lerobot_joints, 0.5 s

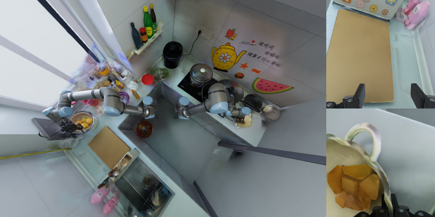R joints -181 -115 -109 -27 87 102, -162 -851 62, -8 -32 -95, 24 92 -33, 9. L joints -172 -56 56 -79 308 -145, -398 844 293, -61 -25 -75, -72 57 39, 71. Camera -372 -5 1201, 27 3 -96, 2 -100 -3
{"right_j1.pos": -181.3, "right_j2.pos": -114.8, "right_j3.pos": -108.9, "right_j4.pos": -26.6, "right_j5.pos": 87.1, "right_j6.pos": 102.3, "right_grip.pos": 10, "left_j1.pos": -171.7, "left_j2.pos": -55.8, "left_j3.pos": 56.1, "left_j4.pos": -78.7, "left_j5.pos": 308.4, "left_j6.pos": -144.9, "left_grip.pos": 82}

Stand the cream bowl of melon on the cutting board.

{"right_j1.pos": -181.3, "right_j2.pos": -113.1, "right_j3.pos": -107.9, "right_j4.pos": -29.5, "right_j5.pos": 87.1, "right_j6.pos": 102.4, "right_grip.pos": 0, "left_j1.pos": -171.7, "left_j2.pos": -55.8, "left_j3.pos": 56.1, "left_j4.pos": -78.7, "left_j5.pos": 308.4, "left_j6.pos": -144.9, "left_grip.pos": 82}
